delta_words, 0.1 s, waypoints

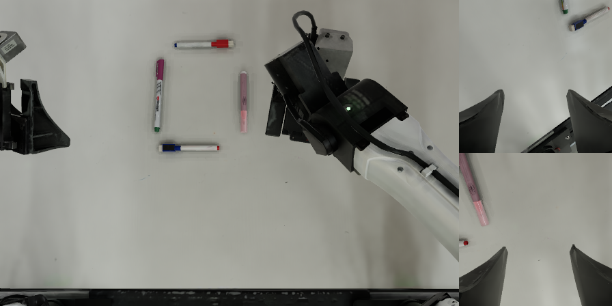R 118 650 174, 5 90 43, 99 2 -14, 68. L -284 623 149, 53 80 27, 84 -46 -28, 67. Camera 752, 0 98 19, 100 0 0

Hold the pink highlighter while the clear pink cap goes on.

R right 34 up 15 near 18 tipnear 1 cw 4 open 1 L up 1 tipaway 0 open 1
